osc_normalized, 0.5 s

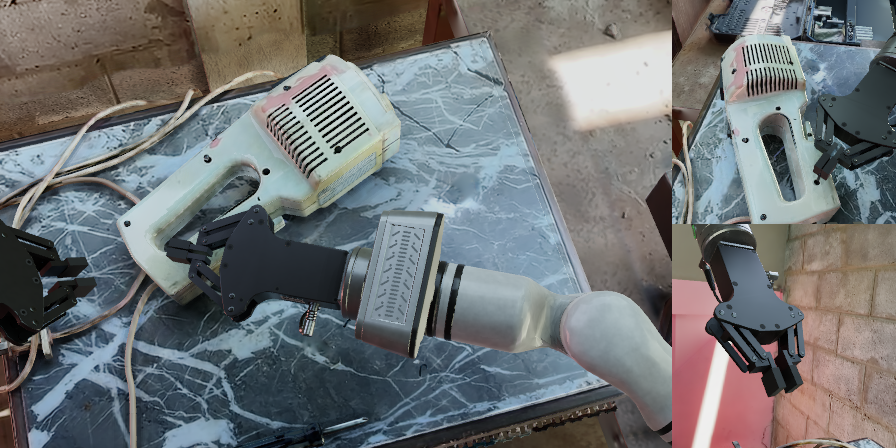R 403 71 89, 48 87 -13, 88 -47 10, 3. L 387 148 129, 13 -66 -74, -98 -19 0, 13. Camera 119 21 790, 36 -10 -93, -26 -96 0

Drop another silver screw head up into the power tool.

[-0.002, 0.001, -0.016, 0.007, -0.019, 0.010, 1.00, 0.000, 0.000, 0.000, 0.000, 0.000, 0.000, 0.62]
